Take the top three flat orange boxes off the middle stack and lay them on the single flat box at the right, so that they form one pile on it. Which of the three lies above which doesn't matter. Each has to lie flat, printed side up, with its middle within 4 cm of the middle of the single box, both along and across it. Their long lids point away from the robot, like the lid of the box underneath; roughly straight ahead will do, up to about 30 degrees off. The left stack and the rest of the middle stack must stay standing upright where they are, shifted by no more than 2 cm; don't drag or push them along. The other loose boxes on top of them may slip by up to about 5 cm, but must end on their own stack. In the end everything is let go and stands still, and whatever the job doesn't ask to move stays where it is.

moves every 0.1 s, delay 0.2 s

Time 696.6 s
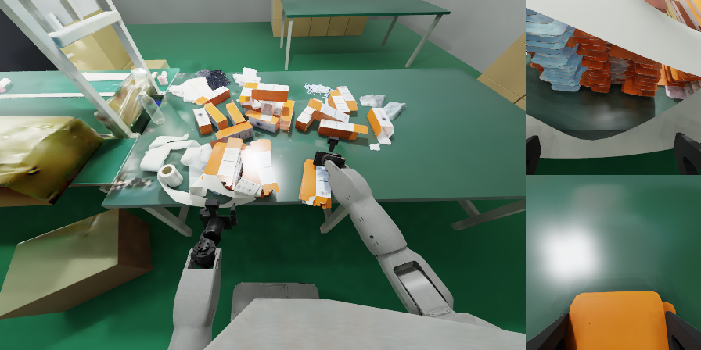C555 R576662389516567573597503477067e598640247 L457658324504541591600496498089e460640165 E500555

R488473497
R474464495501497501500
R466462494502495501500
R456464490503492501500
R448466487504489501500
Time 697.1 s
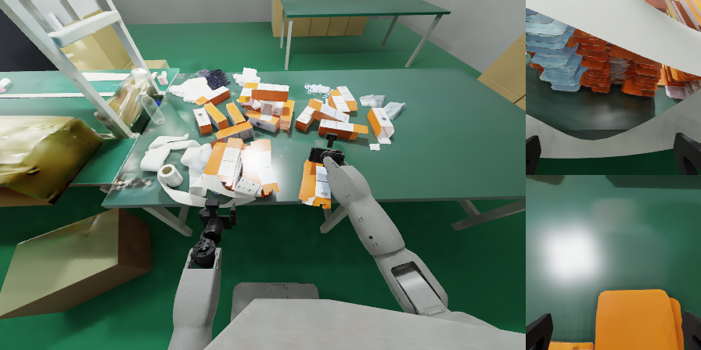C555 R570653388515566573598502478089e596641247 L457658324504541591600496498089e460640165 E500555

R442470485505487502500
R442472485505486502500
R446478486504487501500
R448481487504489500500
R446484487504489501500
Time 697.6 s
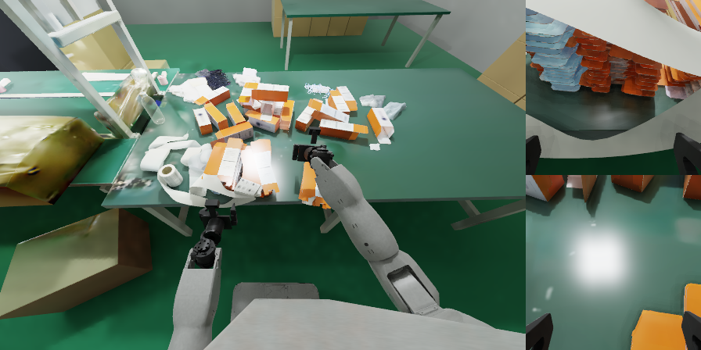C555 R544639381498561579600506498089e592642248 L457658324504541591600496498089e460640165 E500555

R441485485504488501500
R443487485504489501500
R445487486504489501500
R456490490504491501500
R466492493503494501500
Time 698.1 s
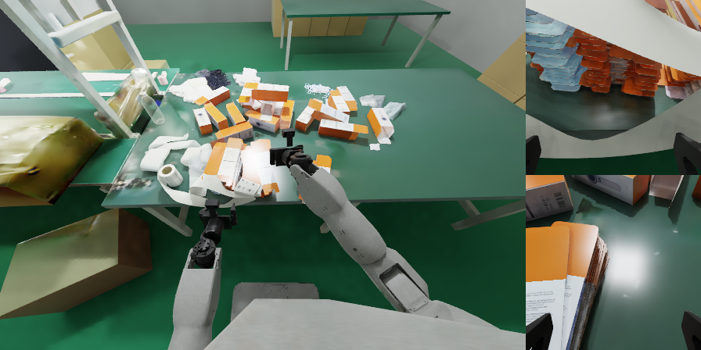C555 R516633373482556581598506518089e588642250 L457658324504541591600496498089e460640165 E500555

R480498497502497500500
R487504498501498500500e507496508
R492509499e511495507
R498511501500499499500
R505507504
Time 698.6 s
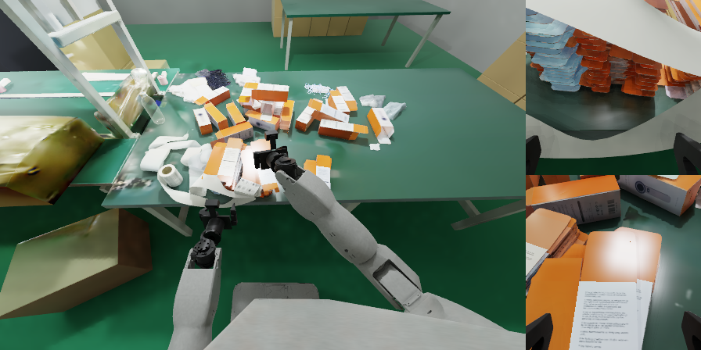C555 R500631369472552581596507528089e585641252 L457658324504541591600496498089e460640165 E500555

R502502502
hold
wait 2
R495500513
R491502525500501501500
R487503537500503501500
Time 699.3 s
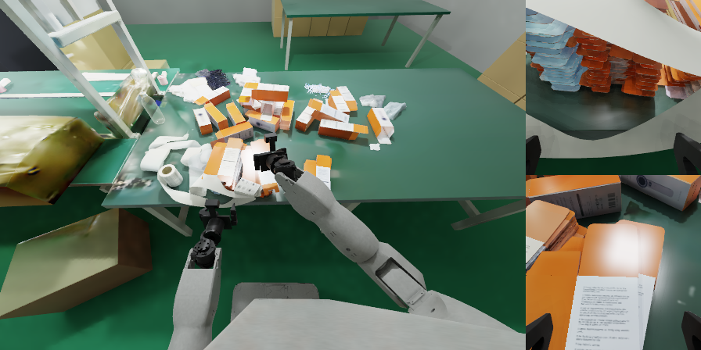C555 R501634371473553580596506528089e587640254 L457658324504541591600496498089e460640165 E500555

R483502540501503501500
R483504538
R485506534500501501500
R490509528
R492513522
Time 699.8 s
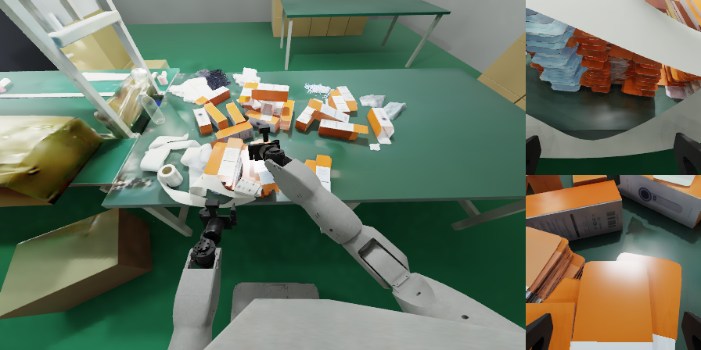C555 R495637387475552581596507525089e579636264 L457658324504541591600496498089e460640165 E500555

R493516514
R496518510
R497513506
R498510503
R500507501499501499463
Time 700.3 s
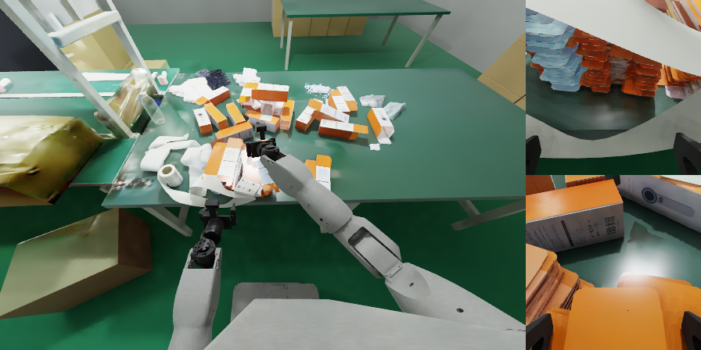C555 R492643396475551582597508524089e574634269 L457658324504541591600496498089e460640165 E500555

R501506499499501499463
R501504499499501499476
R501504499499500500489
R501504499499500500489
R501504499499500499489
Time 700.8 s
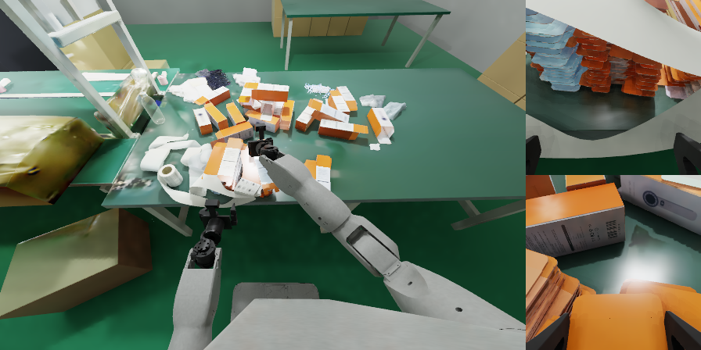C555 R491643397475551582597508524064e573633270 L457658324504541591600496498089e460640165 E500555

R502497499
R503490499
R503482499
R503476501
R501481501e505496505
R500491501e505497504
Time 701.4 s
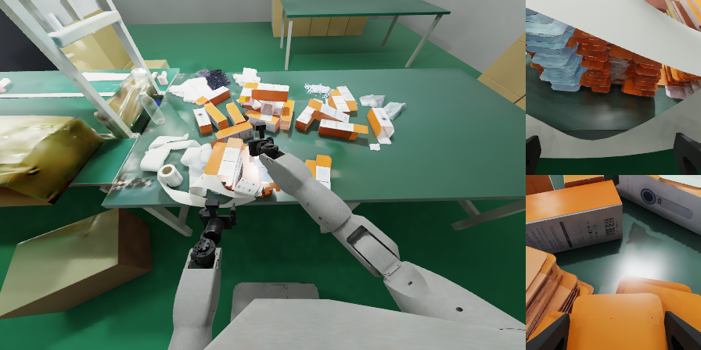C555 R492641396476553581597506524064e573633270 L457658324504541591600496498089e460640165 E500555

R501495502
R501497501
R499497501
R499497501
R499497500
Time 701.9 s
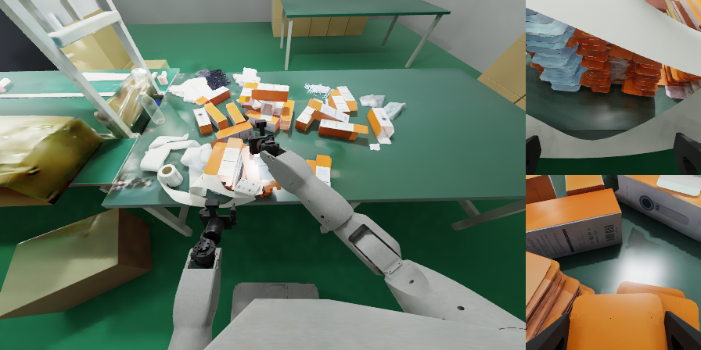C555 R492639396476553581597507524064e574632271 L457658324504541591600496498089e460640165 E500555

R499497500
hold
hold
hold
hold
